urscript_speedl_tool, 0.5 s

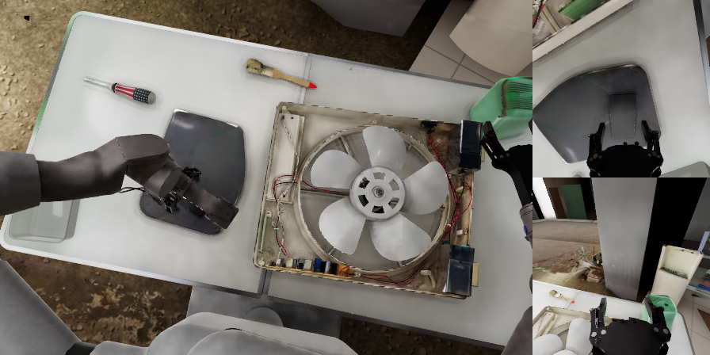R 405 705 233, -7 26 96, 100 1 7, 70. L -179 976 172, 2 100 -1, -54 0 -84, 70. Camera 1019, 0 98 21, 100 0 0

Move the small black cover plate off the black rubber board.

speedl(in_tool([0.000, 0.000, 0.000, 0.00, 0.00, 0.00]), a=5) # right
rq_move(0) # right
speedl(in_tool([-0.001, 0.003, 0.029, -0.01, -0.04, 0.01]), a=5) # left
rq_move(2) # left
